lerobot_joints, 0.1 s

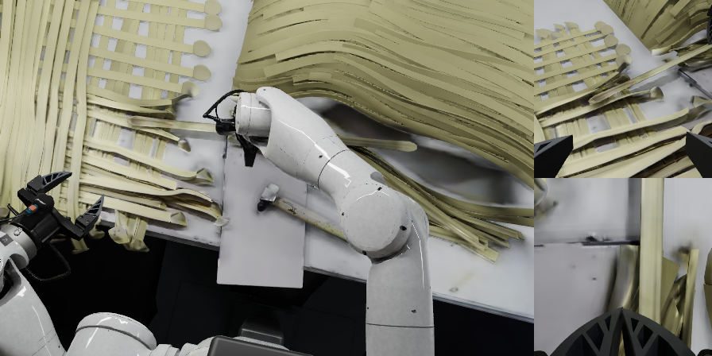R joints -2 -99 -36 -51 58 34 42, 470 122 94, 7 18 -98, 99 13 10, 0. L joints 121 -79 -153 -121 2 28 -82, 265 420 207, 77 -28 -57, -38 -92 -6, 90. Camera 157 13 1246, 20 4 -98, 21 -98 0
{"right_j1.pos": -1.9, "right_j2.pos": -99.2, "right_j3.pos": -35.9, "right_j4.pos": -51.2, "right_j5.pos": 58.0, "right_j6.pos": 33.7, "right_j7.pos": 41.8, "right_grip.pos": 0, "left_j1.pos": 121.3, "left_j2.pos": -78.8, "left_j3.pos": -153.2, "left_j4.pos": -121.3, "left_j5.pos": 2.3, "left_j6.pos": 28.0, "left_j7.pos": -81.6, "left_grip.pos": 100}

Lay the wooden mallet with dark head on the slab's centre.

{"right_j1.pos": 1.5, "right_j2.pos": -93.9, "right_j3.pos": -39.0, "right_j4.pos": -61.7, "right_j5.pos": 63.7, "right_j6.pos": 31.1, "right_j7.pos": 34.4, "right_grip.pos": 0, "left_j1.pos": 121.3, "left_j2.pos": -78.8, "left_j3.pos": -153.2, "left_j4.pos": -121.3, "left_j5.pos": 2.3, "left_j6.pos": 28.0, "left_j7.pos": -81.6, "left_grip.pos": 100}
